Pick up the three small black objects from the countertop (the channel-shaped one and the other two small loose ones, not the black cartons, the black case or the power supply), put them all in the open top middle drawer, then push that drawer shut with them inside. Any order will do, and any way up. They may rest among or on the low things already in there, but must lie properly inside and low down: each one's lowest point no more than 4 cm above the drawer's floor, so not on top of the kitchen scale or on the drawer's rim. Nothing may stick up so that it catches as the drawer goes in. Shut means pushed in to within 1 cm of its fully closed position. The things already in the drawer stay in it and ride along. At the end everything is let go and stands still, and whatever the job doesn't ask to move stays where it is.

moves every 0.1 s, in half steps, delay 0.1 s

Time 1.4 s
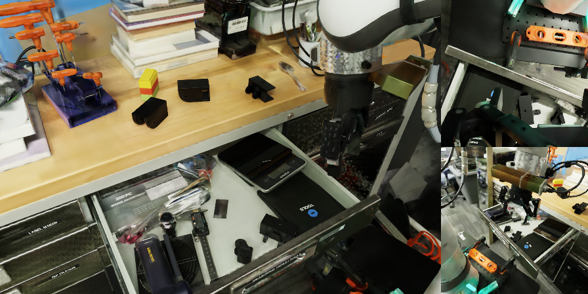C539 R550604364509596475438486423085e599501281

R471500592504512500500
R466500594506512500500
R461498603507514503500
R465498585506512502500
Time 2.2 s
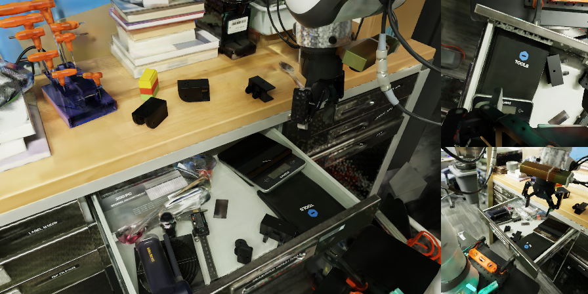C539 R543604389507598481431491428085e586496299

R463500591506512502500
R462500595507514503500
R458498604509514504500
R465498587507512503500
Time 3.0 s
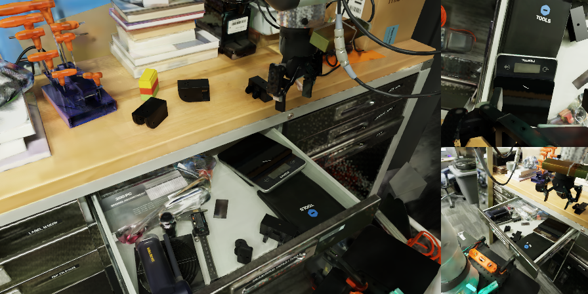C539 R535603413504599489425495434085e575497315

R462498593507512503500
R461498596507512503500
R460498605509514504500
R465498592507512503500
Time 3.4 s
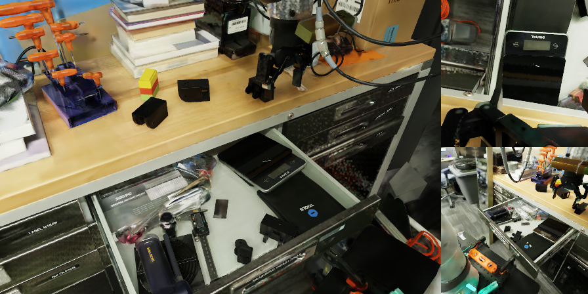C539 R532603423503600492423497437085e570498321

R467500592507512503500
R468500590507512503500
R468498589509512504500
R471498581507510503500
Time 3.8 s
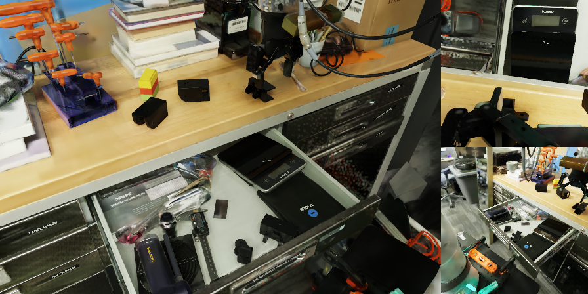C539 R528603434502600495420498440085e565501328

R475498572507510503500
R482496553506508502500
R485496546505508504500
R486496542503508503500
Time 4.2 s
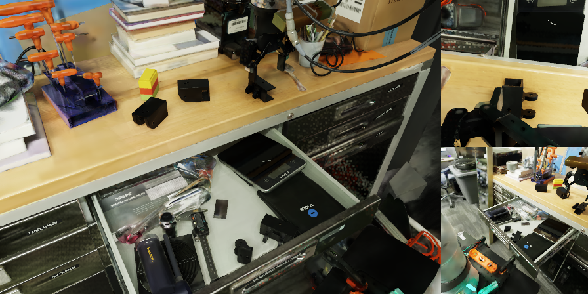C539 R525603440502600497419500442085e561503333

R487494540503506503500
R488496538503506503500
R489496534503506503500
R490496532503506503500
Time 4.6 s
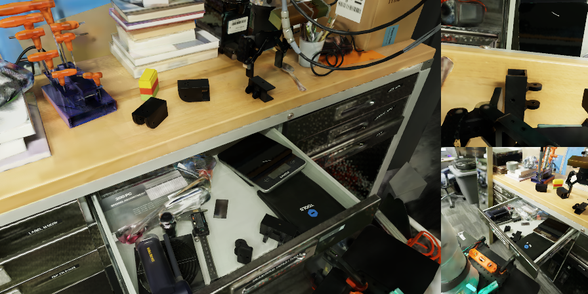C539 R524603444501600498418500443085e560505335

R490496532504506501500
R489496528503506503500
R491496522501506503500
R494496517
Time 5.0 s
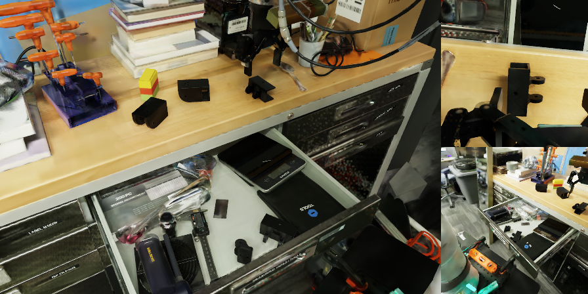C539 R523603446501600499418500443085e559506336

R494496515
R495496513
R496496511
R496496509
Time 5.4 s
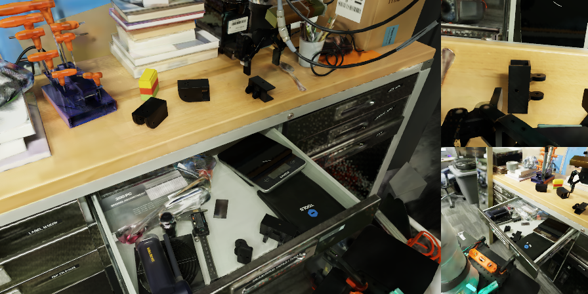C539 R523603447500600499417500444085e558506337

R498498506
hold
hold
hold
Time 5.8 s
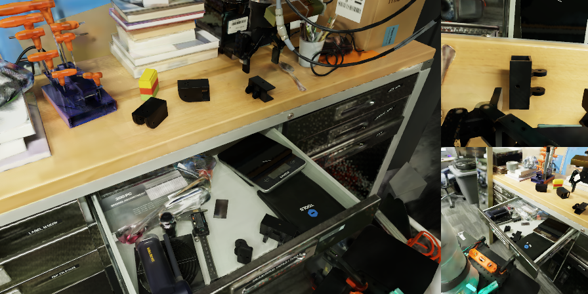C539 R523603449500600500416500445085e558506338

R501498496
R501498496
R501498496
R501498496
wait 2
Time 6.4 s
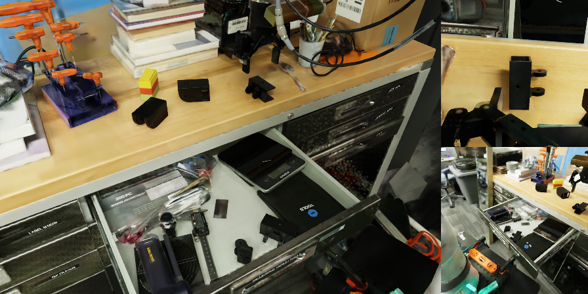C539 R523603448500600499416499445085e558507338

hold
R506518500
R512538502502502501500
R514558503
R515574506
R508578507
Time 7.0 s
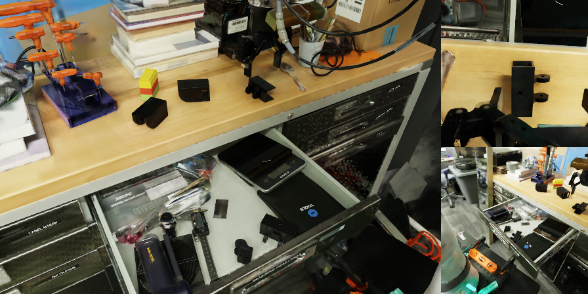C539 R525609448501600498415499447085e557508340

R503576508
R500568506
R498560506506498502500
R498542506506496502500
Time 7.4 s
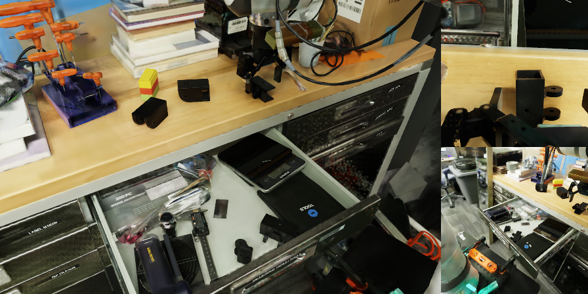C539 R525618448501600497415500448085e556509342

R498526506506496502500
R496512505506496502460
R496506505506496502460
R496506505506496502460
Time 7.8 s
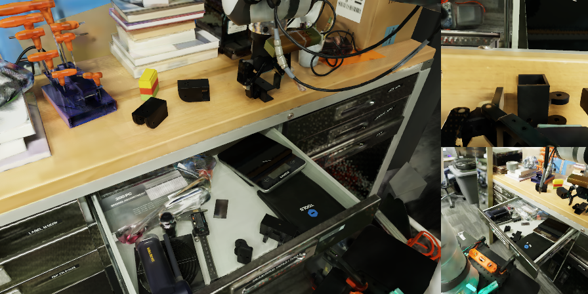C539 R526620448502600497415500448073e555510343

R496506505506496502460
R497506501505496504460
R499506497503496503460
R500506496501496503460
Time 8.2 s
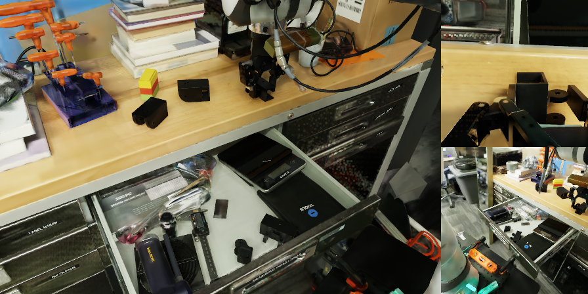C539 R525620450501600500415500447057e555510343

R500506494500498500460
R500506494
R500506494
R500506494
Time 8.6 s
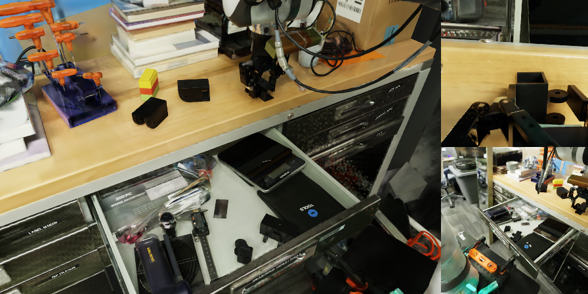C539 R525620450500600501415500447057e556510342

R500506494
R500486494
R500466494
R500430494
R502396494
R504384495
R507386498
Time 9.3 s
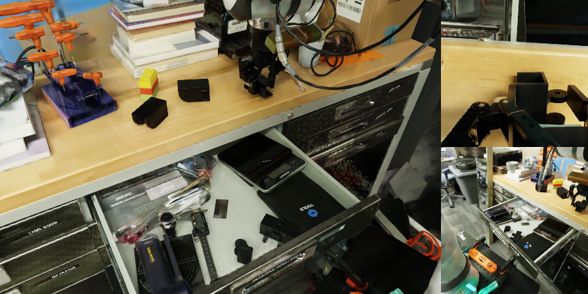C539 R524613449498600500416499446057e557508340

R511418500
R512448502498502493490
R514468503498502493490
R515476506498502493490
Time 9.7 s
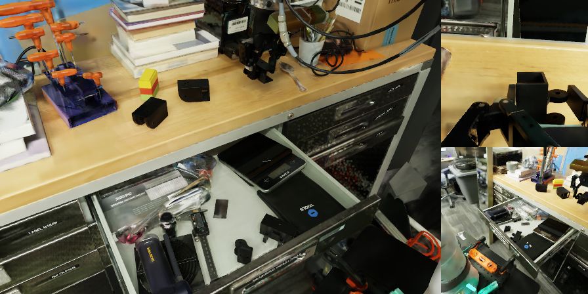C539 R523606448497600501416498446057e559506337

R515476506498502493490
R515476506498502493490
R513478505498502493490
R509482505498502495490
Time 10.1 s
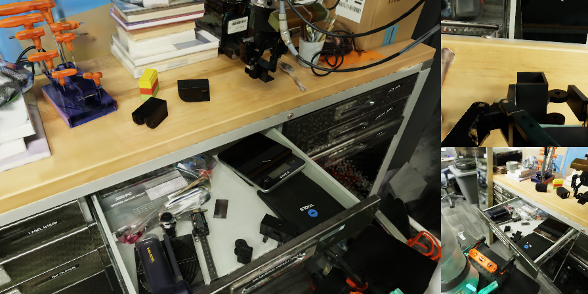C539 R525604449498600500416499445057e559506337

R503490503
hold
R499504502
R497506501
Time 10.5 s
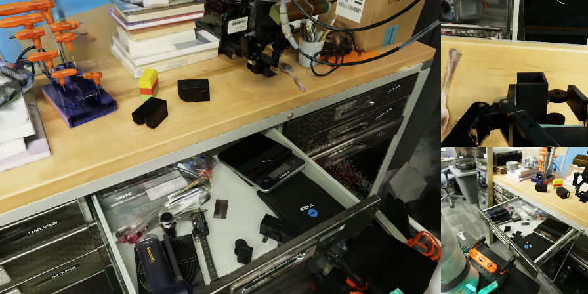C539 R525602449500600499416499446057e559506338

R497506501
R497506501
R497504501
hold
